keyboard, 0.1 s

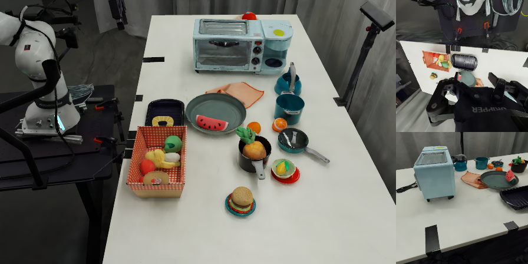R -267 554 1134, 16 96 -24, -6 25 97, 88. Camera 924, 0 69 73, 100 0 0

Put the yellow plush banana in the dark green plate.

> d7 f11 s22 i1
